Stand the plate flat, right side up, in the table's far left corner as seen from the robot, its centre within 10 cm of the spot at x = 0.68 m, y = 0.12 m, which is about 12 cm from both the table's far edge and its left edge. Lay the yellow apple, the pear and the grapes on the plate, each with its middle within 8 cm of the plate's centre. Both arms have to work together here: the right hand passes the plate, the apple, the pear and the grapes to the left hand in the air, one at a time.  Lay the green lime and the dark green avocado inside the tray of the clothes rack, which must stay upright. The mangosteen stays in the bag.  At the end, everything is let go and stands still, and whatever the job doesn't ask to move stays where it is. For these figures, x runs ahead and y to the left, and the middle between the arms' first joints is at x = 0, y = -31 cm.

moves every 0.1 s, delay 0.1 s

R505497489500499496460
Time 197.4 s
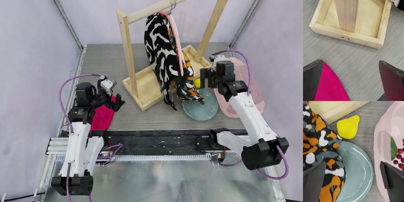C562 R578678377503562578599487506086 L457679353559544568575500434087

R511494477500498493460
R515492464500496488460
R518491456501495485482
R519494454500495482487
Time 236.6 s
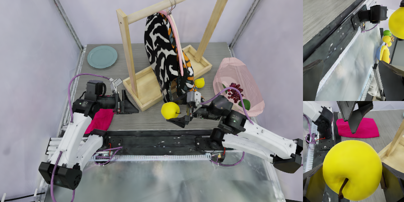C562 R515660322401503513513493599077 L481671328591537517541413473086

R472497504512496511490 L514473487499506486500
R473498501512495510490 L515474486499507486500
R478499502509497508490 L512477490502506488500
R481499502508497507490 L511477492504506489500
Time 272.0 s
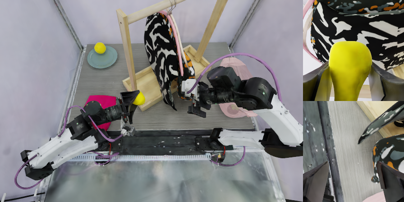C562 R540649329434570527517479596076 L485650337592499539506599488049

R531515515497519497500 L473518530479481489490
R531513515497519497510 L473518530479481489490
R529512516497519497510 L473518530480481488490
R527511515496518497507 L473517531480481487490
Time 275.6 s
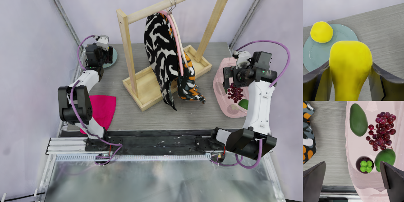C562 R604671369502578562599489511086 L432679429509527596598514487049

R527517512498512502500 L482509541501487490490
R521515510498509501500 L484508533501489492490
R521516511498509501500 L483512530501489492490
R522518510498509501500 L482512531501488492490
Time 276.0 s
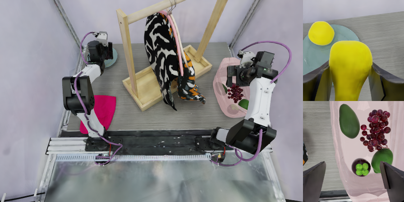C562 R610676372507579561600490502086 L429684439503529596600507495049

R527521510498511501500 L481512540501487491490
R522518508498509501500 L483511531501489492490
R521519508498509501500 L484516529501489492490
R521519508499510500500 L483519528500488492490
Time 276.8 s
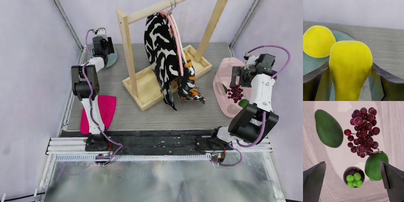C562 R622687376515582556598492484086 L424695459492531595599494510049

R514514504499506500500 L487514515501492495490
R513515503498506500500 L488514513501493496490
R511514502498505500500 L489513510501494497490
R509511502498504500500 L489510509501494497490
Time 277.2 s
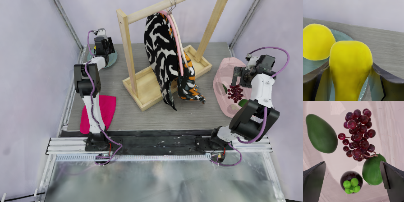C562 R626690377518582555598492480086 L423700463490532594599491514049

R508510501499504501500 L489507508502495498490
R508510501498504501500 L489505508502495498490
R507510501498504501500 L489506508502495498490
R506511501498503501500 L489506508502495498490
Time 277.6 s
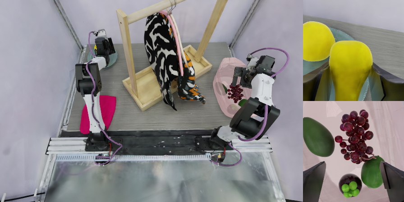C562 R627692378519582554597492477086 L423702465489532594598489515049

R505509500498503501500 L489504506502495498490
R504507499 L490502504502495499490
R503505498 L490499503502496499490
R503505498 L490498503502496499490
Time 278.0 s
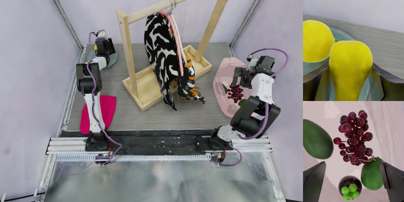C562 R628693378520582554597492476086 L423704465488533594598489517049

R502505498 L491499503502496499490
R502504498 L491500502502496499490
R501503499 L492501501501497500490
L494500501
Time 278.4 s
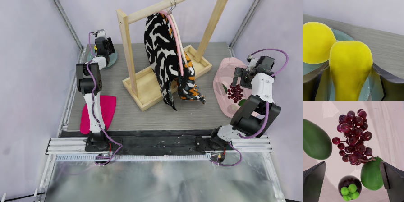C562 R628694378520583553597492475086 L421704466486532594597488519049

L497499501
L500498501
L501498501
hold
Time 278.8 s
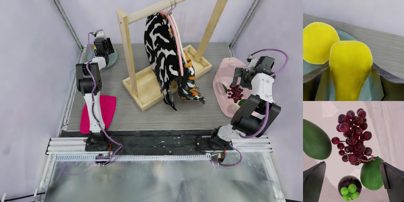C562 R629694378520583552596492475086 L420704466485531594597488520049

hold
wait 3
R501504499497495498500 L502507500
R503507499494491496500 L502514500
R505515498491486494500 L503520500500500500490
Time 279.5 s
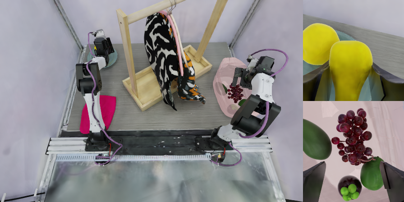C562 R629695378520583552597492476086 L420704467485531594597488520049

R506519497489482493500 L503525500
R506523496487480493500 L504528498
R506526495486479494500 L503529496
R505528494486481496500 L503530495
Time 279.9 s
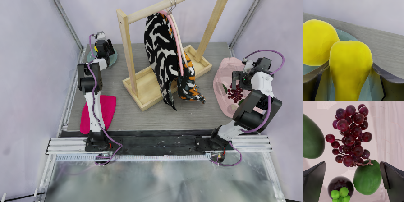C562 R631703377516588544599486492086 L420709468484529594597488520049

R503528493487483497500 L503532494498499500490
R502517494491487498500 L502527494
R501515493492490499500 L502521493
R500514493493492500500 L503515493
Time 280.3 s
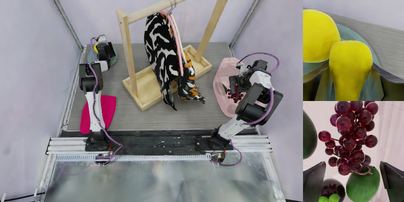C562 R632710377513592537599484505086 L419714468484529594597488521049

R499516492492493501500 L503511493
R498513493494494501500 L503511493
R497510494495495501500 L503512493
R497508494496497502500 L503511494
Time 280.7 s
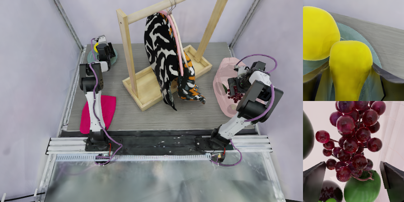C562 R632714376511594533599485509086 L419716467483530594597488521049

R496510494496497502500 L503505496
R496513494495498502500 L503502498
R496513494496498502500 L503500499
R495512495496498502500 L503499500
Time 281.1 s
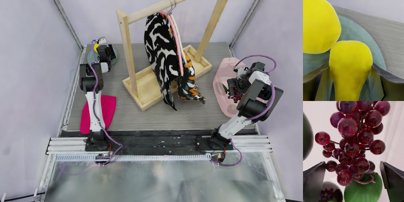C562 R632716375510595531599487509086 L419717466483531594597488522049

R496509496497498502500 L502499500
R497505497498498501500 L502499500
R497503498
R497502498
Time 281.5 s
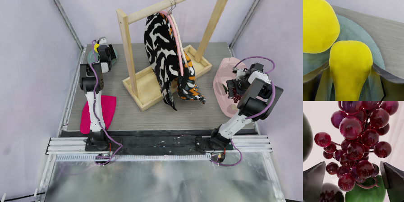C562 R631718374509595529599488509086 L420717466483531594597488521049

R497502498
R497502498
R498501498
R498501499
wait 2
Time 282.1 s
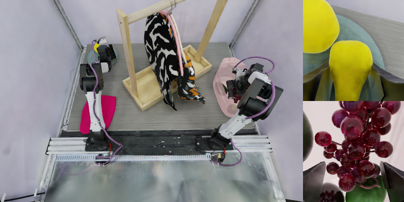C562 R631718374508595529599488510086 L420717466483531594597488521049

R499500499500499500460 L500499500500500500516
R499500499500499501460 L500499500500500500516
R499500499500500501460 L500499500500500500516
R499500499500500501460
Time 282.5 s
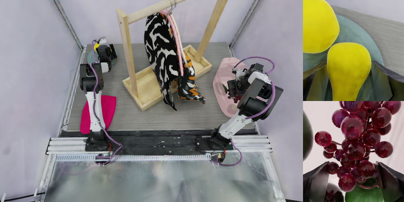C562 R631718374508595529599488511072 L420717466483531594597488521064

R499500499500500500460
R499500499500500500460
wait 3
R498492499 L500494495
R497484499501501500490 L501489490
R494471500504504500490 L502481484
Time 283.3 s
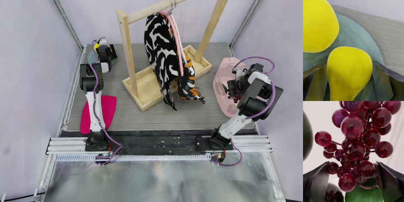C562 R631718374508595529599488511072 L420719465483532593597488522065

R491459501506506500490 L503469481
R490446506511510499490 L504462479
R490439512515514499490 L505459478503501500500
R493449515514512499490 L504467485
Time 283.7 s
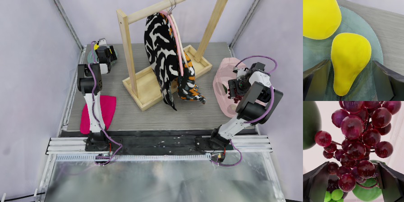C562 R628710371509595531599489505072 L421713458484533593597488521065

R494448517516514500490 L504472482501502499500
R493447517517515500490 L506476477499503498500
R493449516516514501490 L506483475497504498500
R489443513515511499490 L507477473497505497500
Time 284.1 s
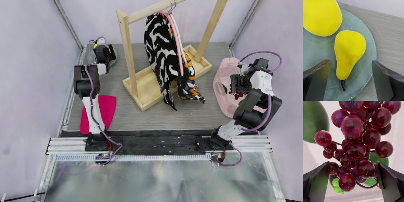C562 R626700372513591538599489492072 L422707451485535592597488520065

R486441507513508499490 L508474473498506497500
R484448503510506499490 L507480473497506497500
R478456493507503499490 L507483473497506497500
R474464485504501499490 L507485474496506496500
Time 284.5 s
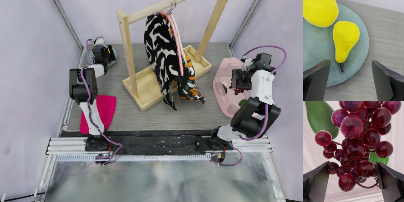C562 R621689372514588544599490488072 L425699444490536593598486516065

R469469478502499499490 L507489471495507496500
R477474483 L504491478496505497500
R476480480502499499490 L503490477496505497500
R474485477501498499490 L503491476495505496500
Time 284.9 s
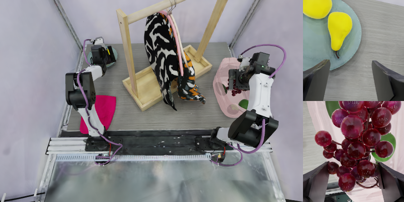C562 R612682366513588545599489492072 L428696437497540592598484511065

R469487472500497500490 L504492470494506496500
R475489478 L502492477496505496500
R476490476499498500490 L502492476496505496522
R475494475498498500490 L504494475495506496522
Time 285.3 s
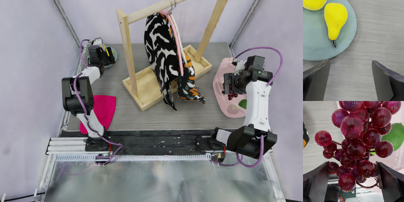C562 R604680358510588546599489498072 L430692430502543590598481507071

R470495470498496501490 L505496470494506496515
R477494475 L504496476495505497500
R478494474500497501490 L504494476496506496500
R477497473499496501490 L505496474495506496500
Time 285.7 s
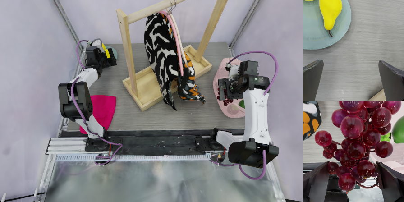C562 R595679349506589544599490506072 L432689423508546588597478503086

R471499468497494502490 L505498469494507496500
R478498475498496502490 L504497475495506497500
R479498473498496503490 L506496475495506497500
R479500472498495504490 L506497473494507496500
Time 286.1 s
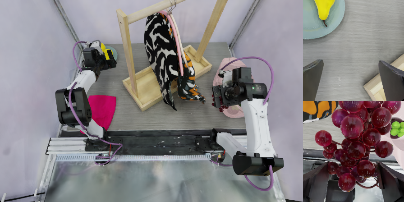C562 R587679341500590543598492516072 L434687416513549586597474499086

R473501467498491505490 L508499467493508496500
R480499475499494504490 L505500474494506497500
R478500475498493506490 L507499471494507497500
R475502474497491508490 L509499467493509496500
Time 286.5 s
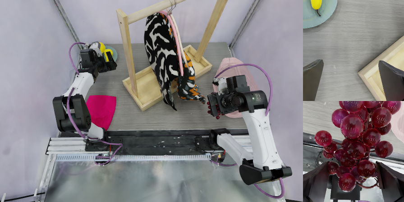C562 R581680332492591541596495528072 L436685409519552583596471496086

R476503478497491508490 L508501468493508497500
R474502477497488509490 L510498463493509496500
R472501478497487510490 L513497459492510496500
R476500484498489508490 L510502466493509496500
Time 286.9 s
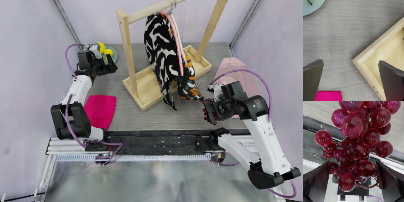C562 R574682324481591536590501544072 L439682399526555579594467492086

R475498484499488509490 L512501463492510496500
R475497486500488509490 L514502461491510495500
R479496490500490508490 L512504467492509496500
R476495493502488509490 L514501463492510496500
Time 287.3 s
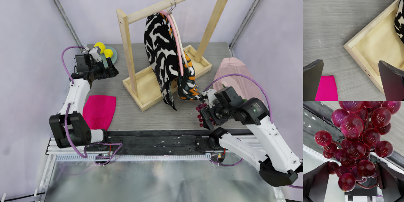C562 R568683318470591528579507561072 L443679390534557575592462487086

R473493496504488510490 L515501460491511495500
R475493499504490510490 L512503467492509496500
R471492501507488511490 L515501464492510495500
R468492505509488513490 L518500462491510495500
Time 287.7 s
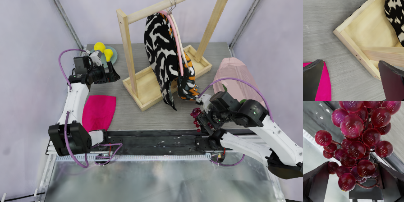C562 R563683315462590524570511571072 L446677381541559569589459483086

R471492505508490512490 L515501468492509495500
R467491508510489513490 L518499465492510495500
R464489510512489514490 L521497462491511494500
R468490510511491513490 L519498469493510495500
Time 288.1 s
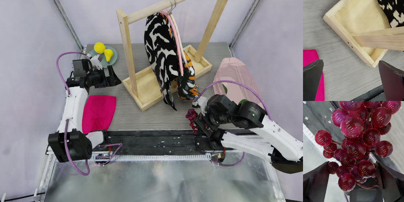C562 R557685314453586521557510582072 L450676372546562563587454482086

R464488511513489514490 L522495465492512495500
R461487514516489516490 L524493463492512494500
R465487513514491514490 L520494470493511495500
R461486514517489515490 L522489468494511495500
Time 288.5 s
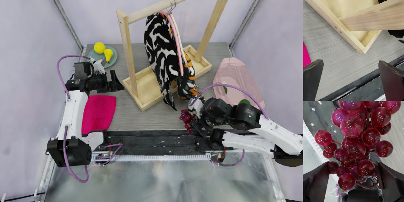C562 R550686314445581521544507589072 L456676362554564555583449478086

R458484517519489517490 L523486466493512494500
R463485515517491515490 L520488472494510495500
R460483516518491517490 L522486468493511494500
R455480517520491518490 L523486465492511493500
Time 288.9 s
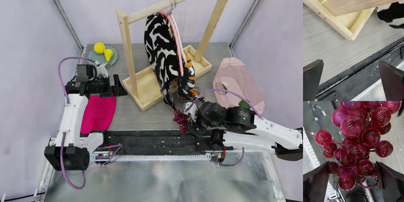C562 R544688316438575523534500594072 L461674354559565547580446474086

R460481515518492517490 L520487471493509494500
R457480515519491517490 L521486468492510493500
R454478517521491519490 L523485466490510493500
R460478515518493517490 L520487472491509494500
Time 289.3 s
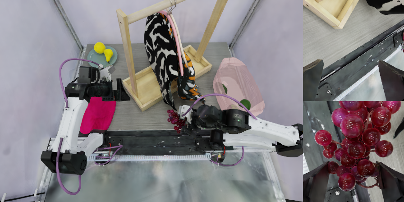C562 R536689318430566525524489596072 L466672345565566538576442470086

R457478514520493518490 L522485468490510494500
R454475515522492520490 L522484466489511494500
R449477514525491521490 L527483461488513493500
R448475514526491521490 L528482459487514493500
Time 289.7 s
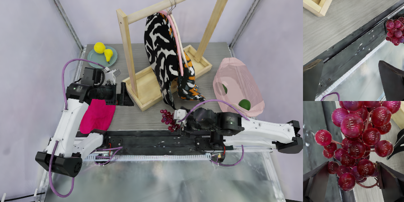C562 R528692320423557527515475596072 L473669335571566525570437466086

R456469512521494520490 L520486471489509494500
R458465511520495521490 L518486475489508495500
R462463510519495522490 L517487479490507495500
R463466508519495521490 L518487478490508496500
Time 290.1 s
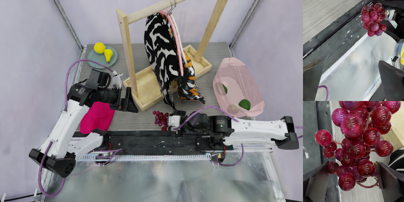C562 R519693322416546529510460591072 L478666327575565513565432465086

R467468507517496519490 L519489480491508496500
R471466506515497519490 L517491486492506496500
R475464505512498518490 L515492490493505497500
R478465504510499517490 L514492494495504497500
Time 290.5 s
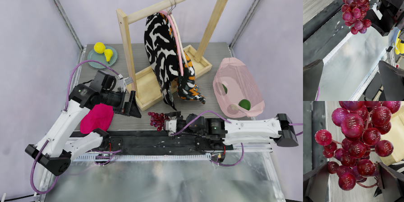C562 R514694323413539529506449586072 L482665321576564504561429465086

R480466503509499517490 L514493496496503497500
R481468503508499516490 L514493497496503497500
R482471503508499515490 L513494498497503497500
R483470502507499514490 L512495499497503497500
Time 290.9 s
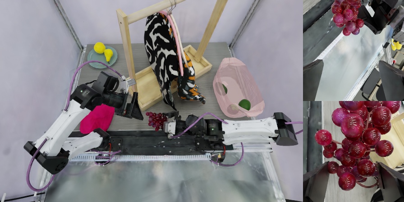C562 R512693323410533529507444583072 L485664318577564499560427466086

R485470502505500514490 L510496501498502498500
R487470501504500513490 L508497502498502498500
R488471501503501512490 L507497503
R489473501502501511490 L506498503
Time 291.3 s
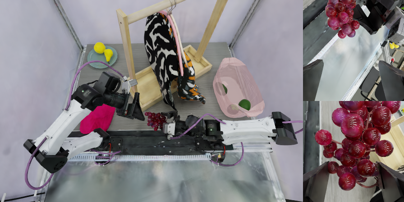C562 R510692324409530529507442581072 L486664318578563498559427466086

R490474501502501511490 L505497503
R491475502501501510490 L505497502
R493477502501501509490 L505497502
R494482501501500507490 L504496501
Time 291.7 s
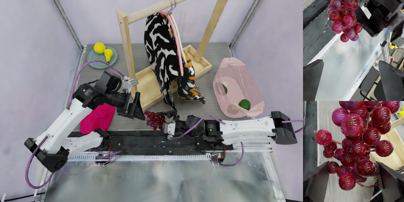C562 R509689324408525530510441580072 L487665319577563497559426467086

R495485501500500505490 L502495500
R496489500500500504490 L501495499
R498492500 L500496499
R498495500 L499498499
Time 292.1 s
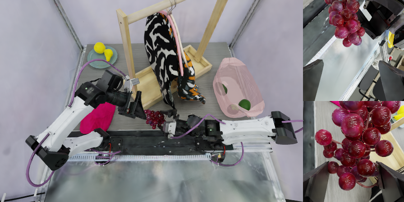C562 R508687324407521531513441580072 L488664319578562496558425467086

R499497500
hold
hold
R501502499
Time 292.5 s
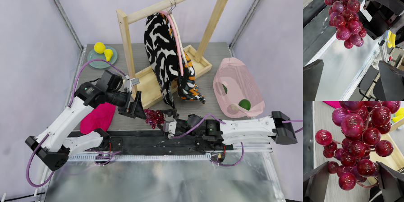C562 R507685324407520531514441580072 L488664319578562496557425467086

R501503499
R501503499
R501503499
R501503500
R501503500
R501503500
R501502500 L507506499
R501503500 L513511499500501502500
R501502500 L523519499
R501502500 L527527502500499503500
